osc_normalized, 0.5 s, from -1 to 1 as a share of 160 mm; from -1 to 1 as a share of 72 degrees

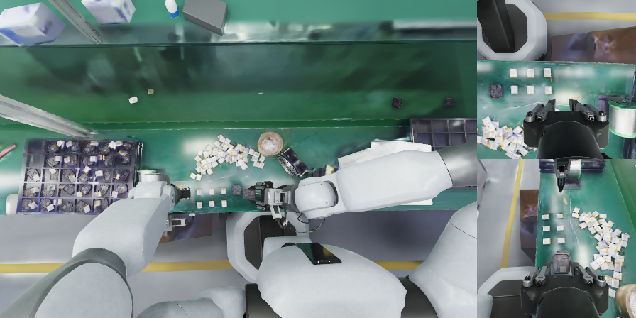R 239 131 122, 3 50 -87, 100 -6 0, 37. L 256 372 103, 0 0 -100, 0 100 0, 28. Camera 280 170 931, 11 -1 -99, -6 -100 0

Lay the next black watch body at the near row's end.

[-0.184, 0.221, -0.540, -0.001, -0.003, 0.040, 0.45, 0.000, 0.000, 0.000, 0.000, 0.000, 0.000, 0.37]
